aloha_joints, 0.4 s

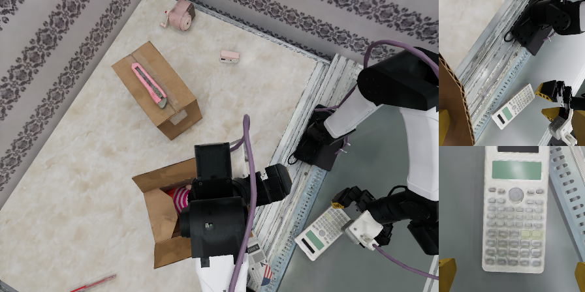R joints 143 84 51 -50 24 74, -163 -96 76, 17 39 -90, 92 -39 1, 92. L joints -55 100 101 -76 35 -16, 115 -55 240, -36 -47 -81, -60 -54 59, 92. Camera 171 6 767, 11 -17 -98, -89 -46 -2
[-0.960, 1.751, 1.771, -1.334, 0.603, -0.278, 0.99, 2.494, 1.467, 0.883, -0.873, 0.419, 1.294, 0.99]

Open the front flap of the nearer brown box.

[-0.921, 1.813, 1.931, -1.515, 0.586, -0.234, 1.00, 2.494, 1.467, 0.883, -0.873, 0.419, 1.294, 0.99]
